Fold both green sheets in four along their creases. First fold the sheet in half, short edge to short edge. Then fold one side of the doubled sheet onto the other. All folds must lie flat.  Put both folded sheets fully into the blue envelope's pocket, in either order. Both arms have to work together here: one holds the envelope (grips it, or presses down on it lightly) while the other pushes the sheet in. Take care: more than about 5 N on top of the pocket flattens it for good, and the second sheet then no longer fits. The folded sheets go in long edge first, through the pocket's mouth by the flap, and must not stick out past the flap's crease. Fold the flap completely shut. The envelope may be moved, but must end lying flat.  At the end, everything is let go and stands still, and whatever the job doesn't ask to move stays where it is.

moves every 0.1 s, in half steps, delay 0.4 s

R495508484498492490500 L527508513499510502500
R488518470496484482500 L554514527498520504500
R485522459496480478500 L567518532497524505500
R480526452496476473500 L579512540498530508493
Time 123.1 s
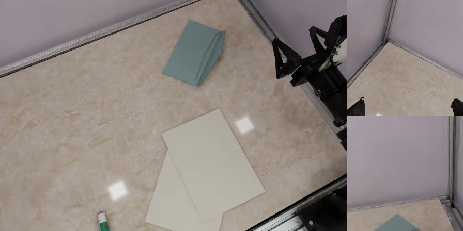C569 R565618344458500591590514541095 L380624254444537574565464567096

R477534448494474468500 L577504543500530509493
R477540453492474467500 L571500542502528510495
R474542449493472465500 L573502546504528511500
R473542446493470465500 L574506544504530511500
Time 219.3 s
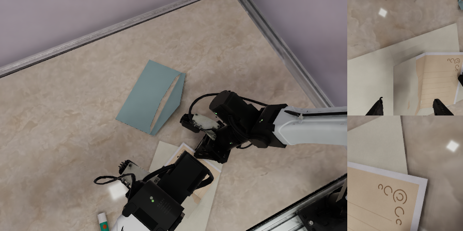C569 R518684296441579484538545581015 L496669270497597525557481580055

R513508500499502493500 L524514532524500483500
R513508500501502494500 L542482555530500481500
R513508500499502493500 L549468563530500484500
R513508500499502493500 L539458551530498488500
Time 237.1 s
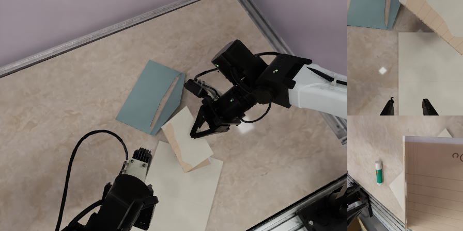C569 R513651299434566465561575525002 L485658272523582553595495468031

R480470557506542510499 L500486580513514482500
R479468559506544510499 L494488587513514482500
R477468560508544511499 L493490589512514481500
R480468557509542509499 L497486581513514484500
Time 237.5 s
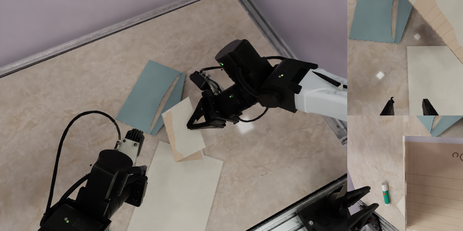C569 R511650305428566478565575513002 L482661283528579554594490466031

R479466554509542509499 L493488586513514484500
R477464554508544511499 L492492583511514483500
R479464550508540511499 L496486579511514483500
R479464554508542511499 L490490582511514483500
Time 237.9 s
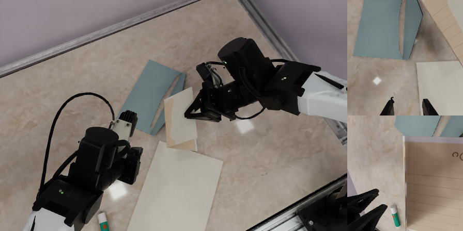C569 R510650311426566493567575500002 L478664295533577555592486464031

R480464557508544511499 L488492581511514483500
R480464553508542511499 L492490574511514483500
R483464552510540512499 L487496574510514485500
R486466551510540512499 L485498573508514484500
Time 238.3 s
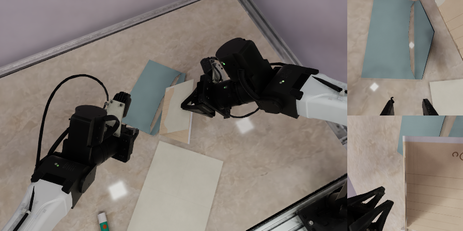C569 R508649317426567507566574488002 L475666307538574556591482462031

R487466547510536512499 L490494569507514486500
R511478528510526512499 L487502565505514485500
R528490512509516509499 L486508554502514487500
R535494502509510509499 L493508541502512487500
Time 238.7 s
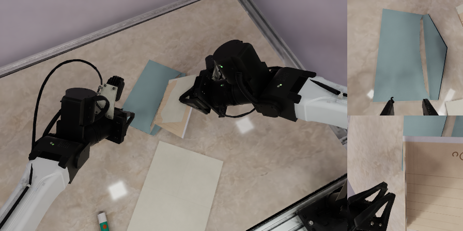C569 R507649321429567520563574477002 L472668320543569558589479459031

R524496505511506510499 L497518519500512491500
R504492515512504513499 L503522499499510493500
R495498518512504513499 L507518495499510493500
R492492521510504512499 L506508496501508494500
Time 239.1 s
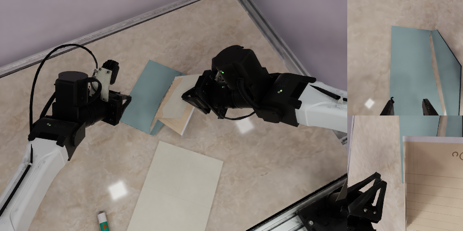C569 R510651322432568527561573470002 L469670332547565560587477457031

R491494522510504512499 L506512496503508495500
R489496521509504509499 L504514497503508495500
R490502520509504509499 L504518497503508495500
R492508521507504508499 L504520497503508495500
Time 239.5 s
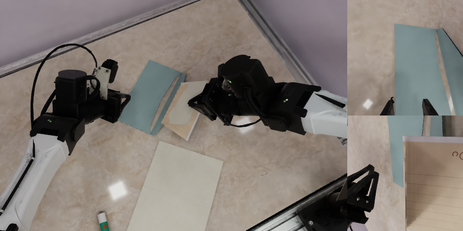C569 R512654320431567528560574470002 L468674333549565558586475456031

R492512521506504505499 L504524496500508496500
R492512521506504505499 L504524496500508496500
R490504520506504505499 L504518496500508496500
R493498519507504508499 L504510497503508495500
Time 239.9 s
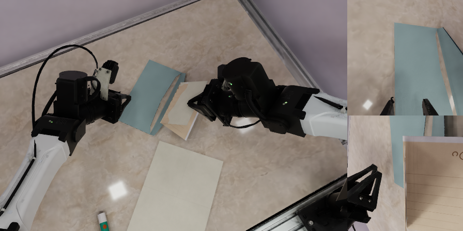C569 R512655320430565529559576471002 L469675333549565559586475456031

R493494519507504508499 L504502497503508495500
R493492519506504505499 L504498497504508496500
R493492519506504505499 L504500497503506495500
R493490519506504505499 L504500497503506495500
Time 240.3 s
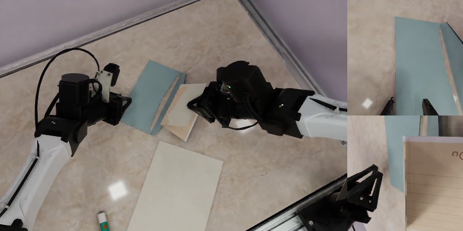C569 R512658320430566529559575471002 L469678333549565558586475456031

R493490519506502505499 L502500496503506495500
R495492515504502504499
R496494512
R500494509 L499494502
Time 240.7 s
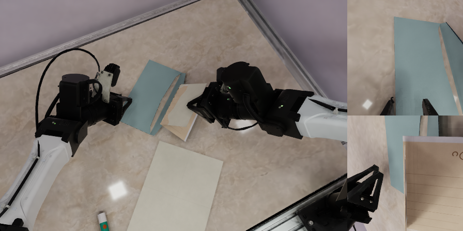C569 R512658321430565530558576472002 L469679333550565558585475455031

R500496504 L501492503
R501496503 L502494501
R500496500 L502494501
L502494501
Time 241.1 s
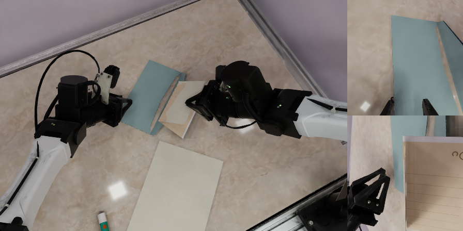C569 R511657322429563531557578473002 L469679333552563557584473453031

L502494501
L502496501
L502496501
L502496501
L502496501
L502496501
L502496501
L502496501
L500496500
L500496500
L500496500
L500496500
L496502503
L494506504
L494508504
L496512503
L496514503
L496518503
L496522503
L496524503
L496528503
L496532500
L496536500
L496540498
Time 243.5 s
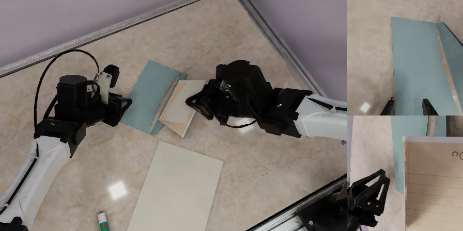C569 R511657323429563532557578473002 L469679333553563557584473452031

L495544497
L496548496
L496552496
L496554494495500502500
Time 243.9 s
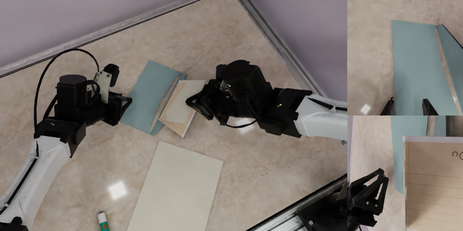C569 R511657323429563532557578473002 L469678333553562558584474452031

L495556493493500501500
L495556493493500501500
L495554493495500502500
L495550493
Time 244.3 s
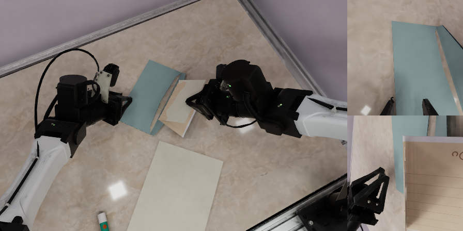C569 R511657323429563532556578473002 L469679334553561559584474452031

L495544493
L495542493
L495542493
L495542493
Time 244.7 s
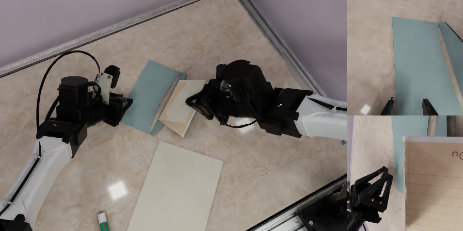C569 R511657323429563532556578473002 L469681334553562558584474452031

L495540493495500502500
L495532493
L500500500500500500500
hold
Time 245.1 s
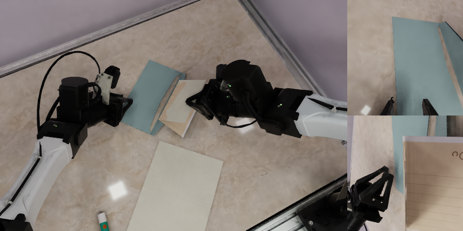C569 R511657323429563532556578473002 L469682334553561558584474452031

hold
hold
R486520506
R474540512
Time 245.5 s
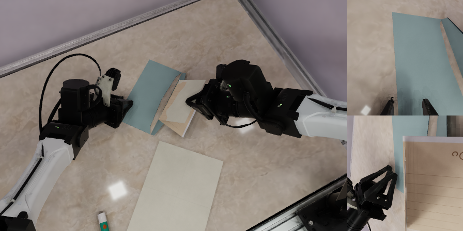C569 R511657323429563532556578473002 L469684334553561558583474451031

R471552512
R477560511
R485556508
R486546506
R489550504
R495554502
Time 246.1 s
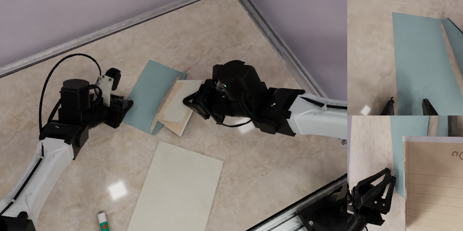C569 R509661324429563532557577472002 L469684334553561558583474451031

R499556497
R502556496
R504560493
R506564492496502496499
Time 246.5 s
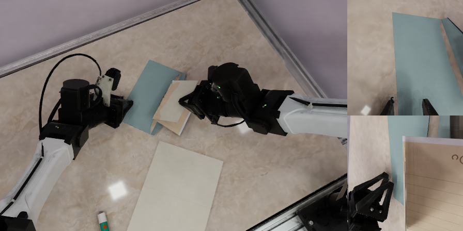C569 R507664326428561532555579473002 L469684334553561558583474451031

R506562492496502496499
R504556493496502496499
R498548495496502496499
R493544496496502496499
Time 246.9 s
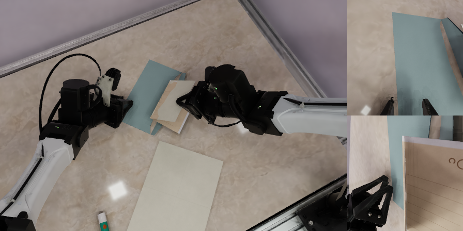C569 R505667327427560533554580474002 L469684334553561558583474451031

R489538499496502496499
R481530502
R477520506
R475518505
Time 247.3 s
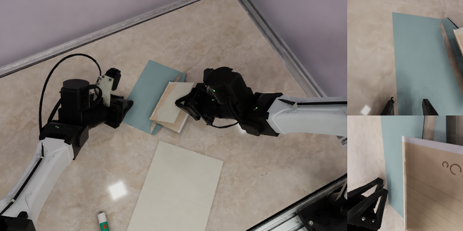C569 R505670327428561533555579474002 L469684334553561558583474451031

R484522501497504496516
R493526496496504496516
R499528493494504495531
R503528495494502495518
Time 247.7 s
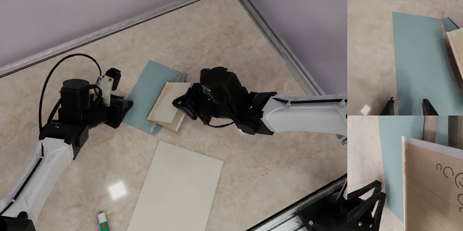C569 R502671328428561533555579474002 L469684334553562558583474451031

R515534492491502487513
R528540489488502480500
R541546489485502472500
R548546489484502470500
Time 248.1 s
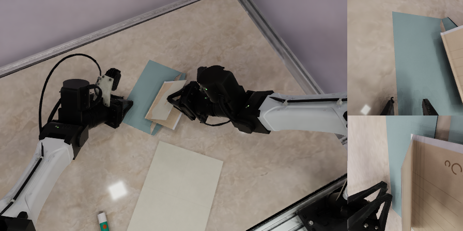C569 R501670329427560533554580475028 L469684334553562558583474451031

R538534490488502476500
R537530494486502470500
R535526493484502465500
R534524495482502460500
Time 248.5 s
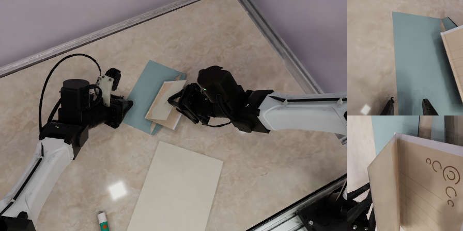C569 R503673327431566530560575472035 L469684334553562558583474451031

R538534490481502457500
R544550484481502457500
R548564480477502448500
R547572479472502439500
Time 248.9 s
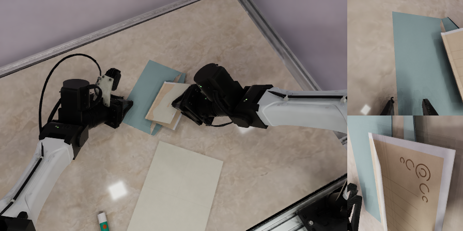C569 R505674327439575526567567468035 L469684334553562558583474451031

R542570479470502436500
R546566476469502433500
R551562470474502444500
R554558464480500456500
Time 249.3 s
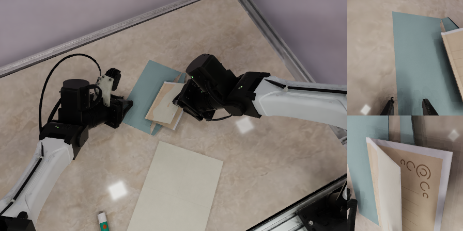C569 R506673327449583522575555464035 L469684334553562558583474451031

R550552463485500468500
R539544471490500475500
R529540479492500480500
R525538481493500483500
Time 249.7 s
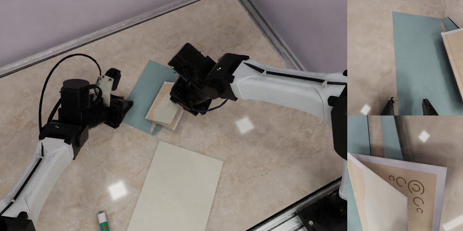C569 R507676329467593515584536459035 L469684334553562558583474451031

R520536483494500486500
R514526489496500491500
R510516494496500494500
R506506496
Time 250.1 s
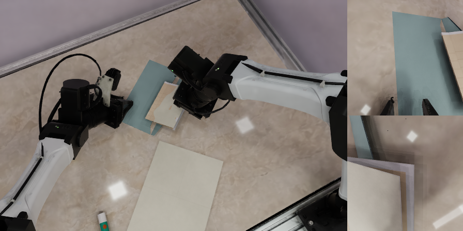C569 R510678327474596512586529458035 L469684334553562558583474451031

R505506498
R503504499
hold
hold
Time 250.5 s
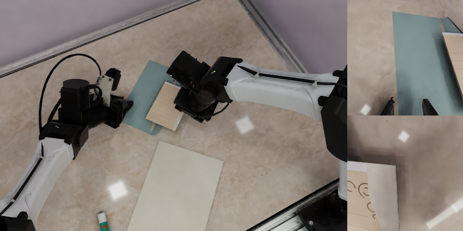C569 R512681325478597510587524458035 L469684334553562558583474452031

hold
R500504500499500497500
R497508501498500495500
R496510503497500492500
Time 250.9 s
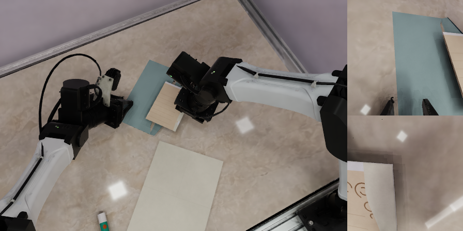C569 R512681325479597509588523458035 L469684334553562558583474452031

R491508504497500492500
R487500507497500492500
R486498506499500493500
R486498506
R487500504
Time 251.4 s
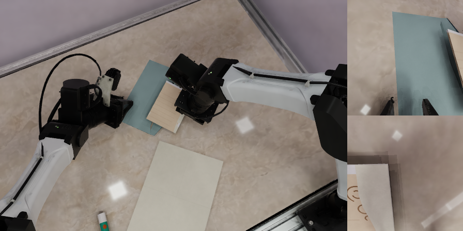C569 R513684324483598507588518457035 L469684334553562558583474452031

R484500505500500500495
R481502506500500500495
R484502505
R487504503
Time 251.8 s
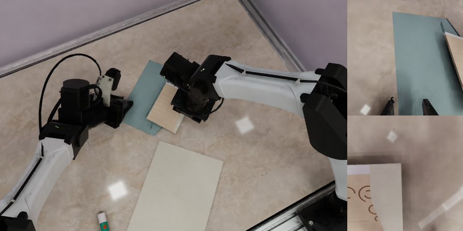C569 R512685325487599506589515457035 L469684334553562558583474452031

R491504500
R491504500
R493504501
R493504501
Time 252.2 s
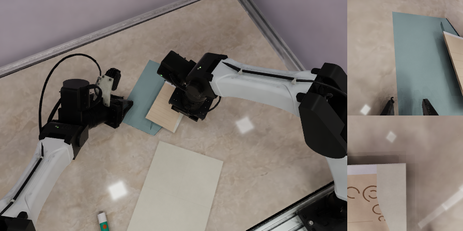C569 R511685326487599505589514457031 L469684334553562558583474452031

R493504501
R493504501
R493504501
R493504501
R496490500502500505500
R496478498503500508500
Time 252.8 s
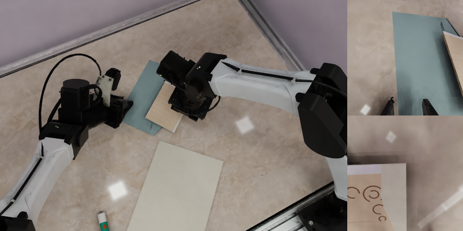C569 R510685326488599505589514457031 L469684334553562558583474452031

R499464497505500512493
R499452497506500514493
R503440495507500517492
R501428498508500520500
R468428515512500526491 L502500501
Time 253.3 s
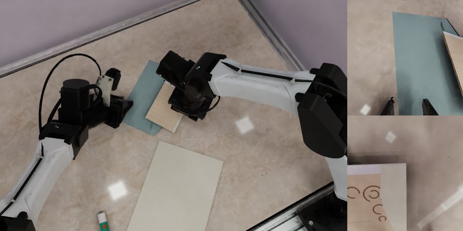C569 R510685326488599505589514457030 L469684334553562558583474452031

R436434530513500531493 L502498501
R430448532512500530495 L499496502
R410454540512500530494 L499496502
R409470539510500530494 L500494500
